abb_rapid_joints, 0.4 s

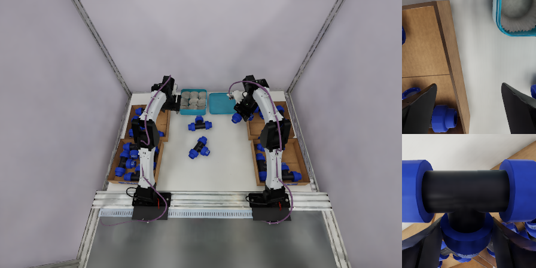R joints 11 133 133 -83 -6 -42, 442 -224 127, 10 14 -99, 81 -59 0, 55. L joints -10 135 130 -64 -6 -2, 507 234 102, 36 4 -93, -10 -99 -8, 75. Camera -159 -4 981, 49 5 -87, 1 -100 -5
T_ROB_R: MoveAbsJ [10.6,133.1,133.0,-83.3,-5.9,-42.2], vmax, fine, tool0;
T_ROB_R: g_MoveTo 54.9;
T_ROB_L: MoveAbsJ [-9.6,135.5,129.9,-64.3,-6.2,-1.9], vmax, fine, tool0;
T_ROB_L: g_MoveTo 75.2;

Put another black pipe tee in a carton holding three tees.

T_ROB_R: MoveAbsJ [2.8,134.7,139.7,-92.7,-12.0,-70.9], vmax, fine, tool0;
T_ROB_R: g_MoveTo 13.9;
T_ROB_L: MoveAbsJ [-15.7,136.0,132.5,-63.1,-2.4,-9.1], vmax, fine, tool0;
T_ROB_L: g_MoveTo 76.0;
